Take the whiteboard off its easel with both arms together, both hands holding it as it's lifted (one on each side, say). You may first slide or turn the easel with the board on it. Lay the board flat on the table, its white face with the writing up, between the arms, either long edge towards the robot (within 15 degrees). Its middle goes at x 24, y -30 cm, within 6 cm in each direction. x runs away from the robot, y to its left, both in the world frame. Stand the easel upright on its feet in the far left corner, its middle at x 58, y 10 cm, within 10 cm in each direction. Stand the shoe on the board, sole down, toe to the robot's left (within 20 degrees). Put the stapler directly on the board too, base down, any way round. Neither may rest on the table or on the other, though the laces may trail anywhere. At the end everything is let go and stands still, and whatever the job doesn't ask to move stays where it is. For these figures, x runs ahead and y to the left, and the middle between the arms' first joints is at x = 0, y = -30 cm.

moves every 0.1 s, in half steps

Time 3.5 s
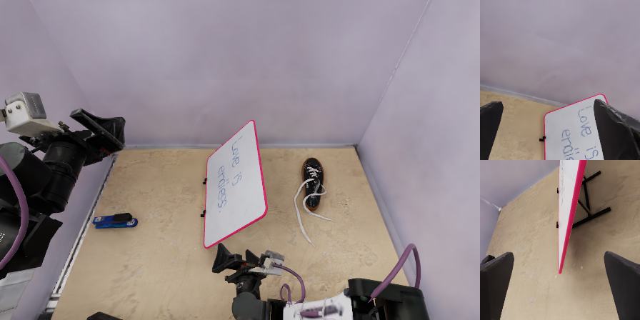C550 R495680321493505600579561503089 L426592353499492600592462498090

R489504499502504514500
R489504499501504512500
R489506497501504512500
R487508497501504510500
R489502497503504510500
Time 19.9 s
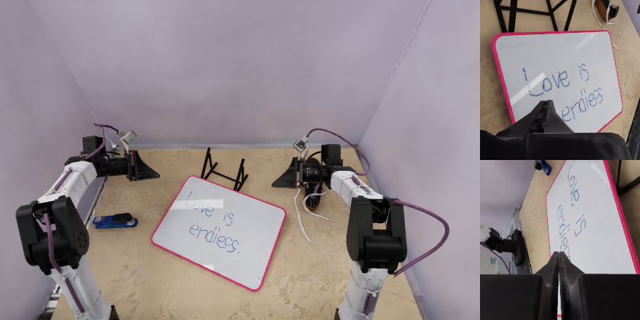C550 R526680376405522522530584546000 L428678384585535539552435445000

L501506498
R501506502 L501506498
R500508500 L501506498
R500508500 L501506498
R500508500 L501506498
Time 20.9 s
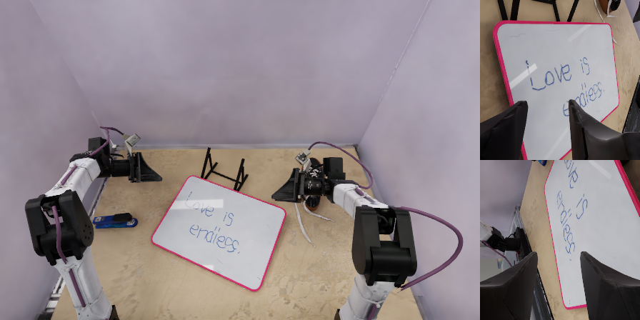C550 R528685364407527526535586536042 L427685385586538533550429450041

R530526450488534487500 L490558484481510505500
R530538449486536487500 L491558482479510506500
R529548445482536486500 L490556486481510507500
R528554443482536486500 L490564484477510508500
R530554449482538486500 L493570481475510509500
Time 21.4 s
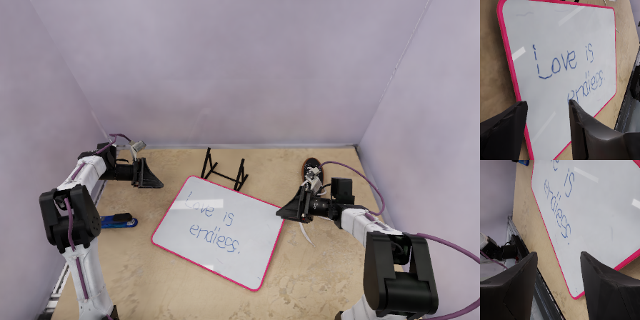C550 R531691351415536537546586521043 L427694384588541523547423457042

R528556449484536486500 L493566481478510510500
R526562450482538486500 L497566480478510510500
R523564454482538486500 L499562480480510510500
R522566459482538486500 L501556481482510509500
R520564468484534488500 L501550481484508509500
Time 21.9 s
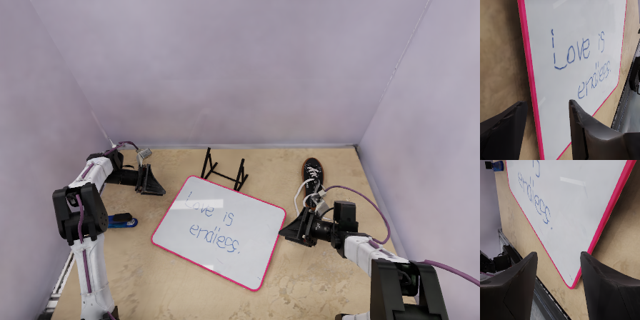C550 R534701339425547546554584502043 L427705383588545515547419464042

R517558479489530489500 L500542484488508509500
R513550486492526492500 L498534486492506508500
R511544489494522493500 L497530490496506507500
R509530495498518494500 L497524490496506507500
R506526500501514496500 L497524490498506507500
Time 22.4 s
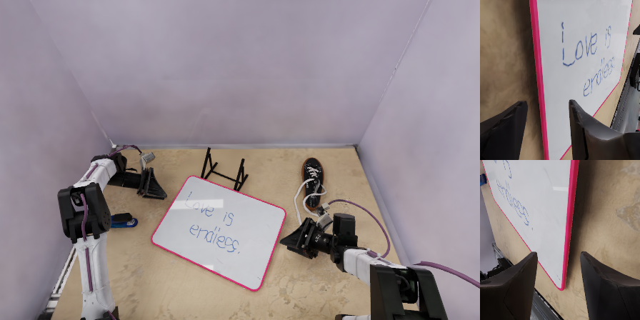C550 R536708335432553551557582490043 L427709382588546512547418467042

R504522501501510496500 L498524492498504507500
R502526499501508496500 L497524490498504507500
R501530498499508496500 L497526490497504505500
R500536494497508497500 L497528490497504505500
R502538491495508497500 L497530490497504505500
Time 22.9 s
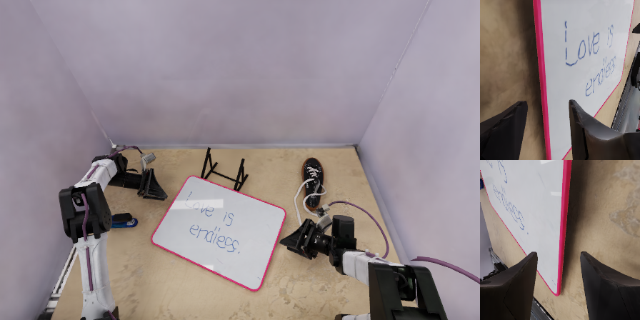C550 R536711336434553553558581490043 L427710382588546511547418467042

R500530494496508499500 L498528492497504505500
R501522496498508499500 L498522492500504506500
R501518498498506499500 L496520493500504506500
R501516496498506499500 L496518493500504506500
R500518494496506499500 L498518492500504506500
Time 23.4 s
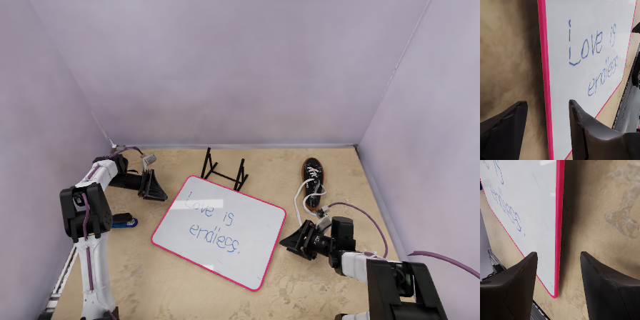C550 R536712336434553553558581490043 L427712382588547510548419467042

R500518494496506499500 L498516492
R500516494496504499500 L498514494
R501510498 L500510494
L500508494
L501504496
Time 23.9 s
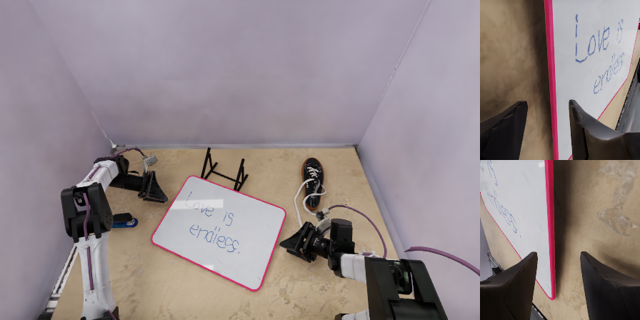C550 R536714335436555554558581487043 L427714381587549509549420466042

hold
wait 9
R494502500 L506498498
R488506503 L512500497
R479508508 L519502493
R475506513 L523496494
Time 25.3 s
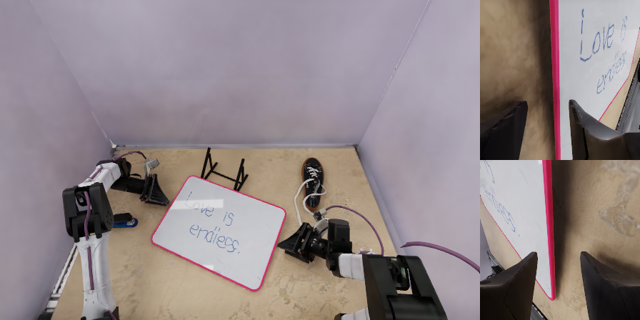C550 R534715335435555552558581486043 L428717379587549507548418468042

R472502520 L528488497
R470498527506504498500 L529480499507498502500
R473496530506506498500 L531480500509498502500
R475492532508506498500 L528480503509498504500
R480488532508506500500 L521480509509498504500
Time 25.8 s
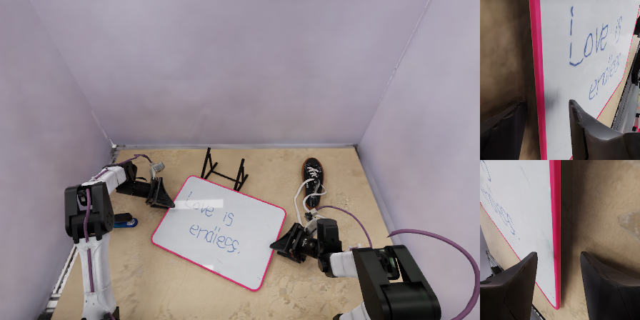C550 R528717335434557550558580486043 L434717376588547507547417470042

R488486532508506500500 L511480511509498504500
R490486532508506500500 L509480512509498504500
R488486532508506500500 L508480508507500504500
R484486533508504500500 L512482507507500504500
R482486534508504500500 L516482504507500504500
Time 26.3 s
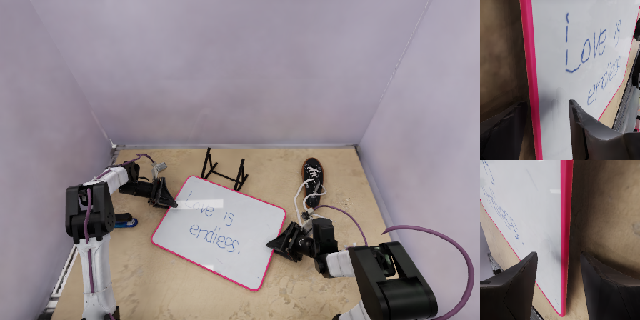C550 R525717336435556551558580485043 L436717376588547507547417470042

R488486532508504498500 L511482503507500504500
R493486529508504498500 L505482505507500504500
R499486527508504498500 L500482508507500504500
R501486527508504498500 L498482509507498504500
R500486525508504500500 L498482509507498504500
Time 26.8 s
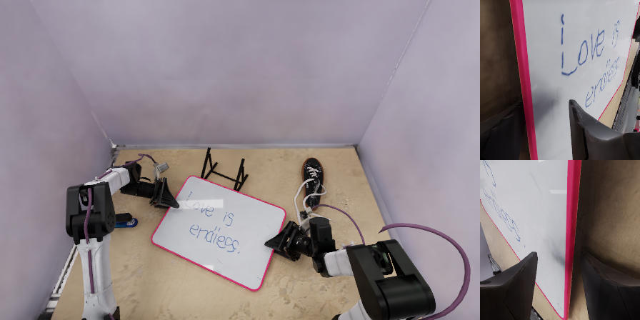C550 R524717337435556551558580485043 L438717376588547507547417469042

R499486527508504500500 L498482509507498504500
R498488523508502500500 L498482509505500505500
R499488519506502500500 L498482507
R499490511 L499484504
R499494502 L499488504
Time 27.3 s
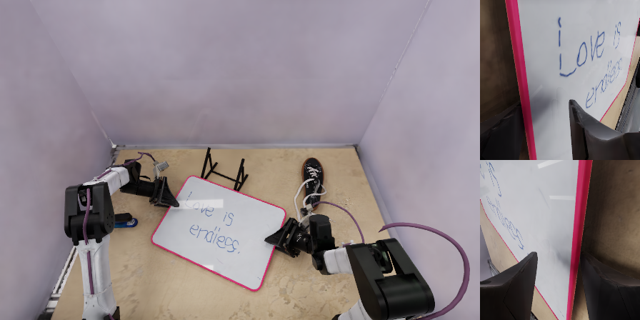C550 R524716340436555554558580486043 L438716376587549509549419467042

R498496501 L499490502
L499492504
L499492504
L501494504
L501496502
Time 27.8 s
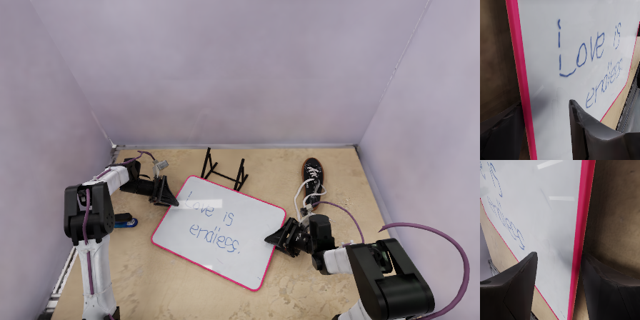C550 R524716340436555554558580487043 L437715377586550509550420467042

hold
hold
hold
hold
hold
R500498500500498500460 L502498499501500498460
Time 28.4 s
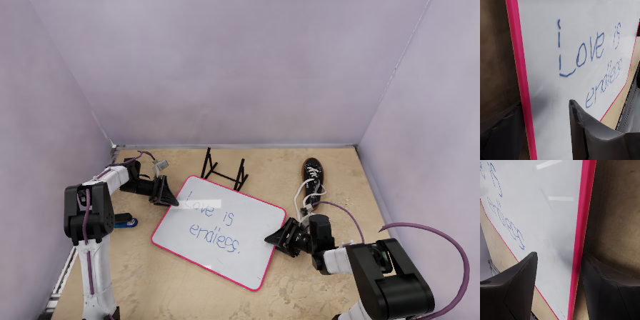C550 R524716340437556554558580486037 L437715377586550509550420467036

R500498500500498500460 L502498499501500498460
R498496499502498501470 L504498499499500496470
R496494501502498501478 L509496495499502496480
R496494501502498501478 L509498495499500496480
R498494501502498501478 L509498495499500496480
R498494501 L509498495
R498496501 L509498495
R498490499 L509494494
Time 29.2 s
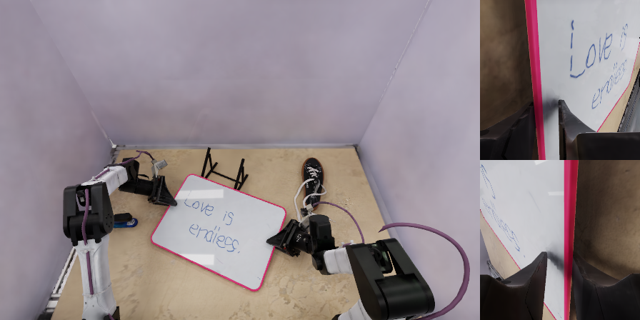C550 R525716340437556554559580486023 L436715378586550510550421466021

R498486499 L509488494
R497476497 L507476488
R498466492501496502490 L505466482498498499490
R505460486497490503490 L505458457494492500490
R511456480493484504490 L506456436492488500490
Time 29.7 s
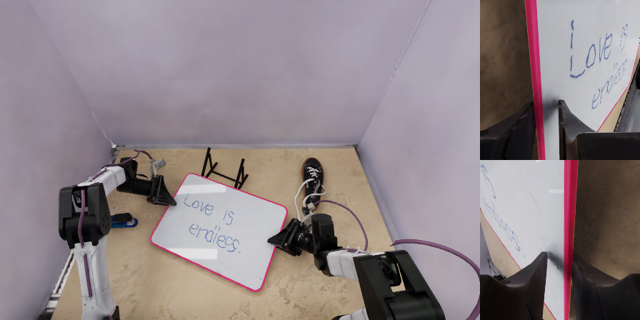C550 R526712339436556554559580488023 L437711375586549512550420466021

R517464477489478505490 L509466417488482501490
R520472476489476505490 L511474410486480502490
R520484474486478504490 L515490417486482502490
R521494470485480504490 L518502414484482502490
R523498469484478502490 L520508412484480500490
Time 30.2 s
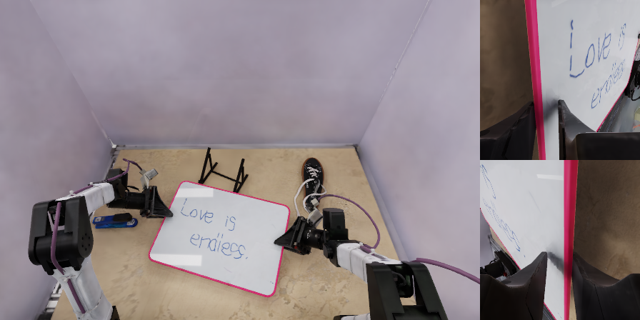C550 R530707335429556543559580493023 L437706359584550522555420475021

R520500468484480502490 L520508414484482500490
R519504470485478504490 L520510412484480500490
R519512470483478505490 L522514413482480503490
R518518466480478503490 L522522413480480501490
R512524468480482503490 L520526422480484501490
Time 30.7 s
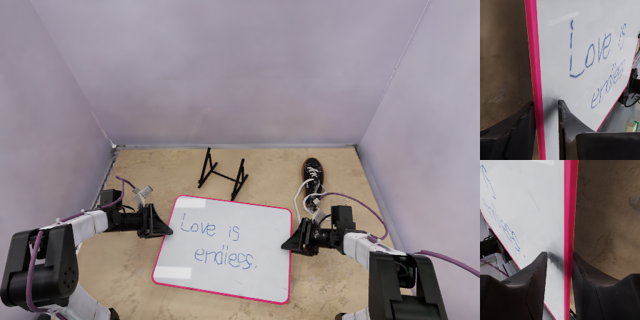C550 R535707332424557532559581499023 L439705343580552531558420485021

R509524471482484503490 L518528437484486500490
R507526471482488503490 L516530446484490500490
R505526472482488503490 L514530453484490500490
R501520475484492502490 L513524465485494500490
R501520479486494502490 L513524472485496500490
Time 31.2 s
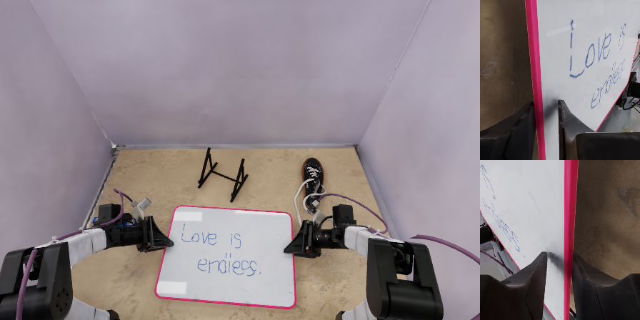C550 R537710330422557525559581500023 L441708335577553534559420492021

R499522482486494502490 L513526478487496499490
R497526482486494502490 L511528478487496499490
R497528480486494502490 L510530477487496499490
R497528480486496504490 L511530478487498499490
R497524480486496504490 L509526481487498499490
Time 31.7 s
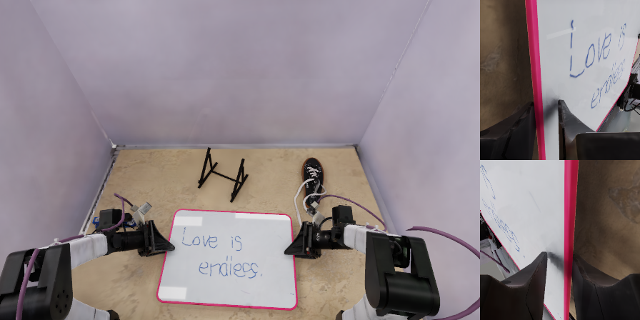C550 R537713330422558523559581501023 L441711333577554535559419494021

R495520481486496504490 L508520485489498499490
R495514481488498503490 L509518487489498499490
R495512483488498503490 L508514490489500499490
R495510483488498503490 L508514490489500499490
R495510481488498503490 L508514490489500499490
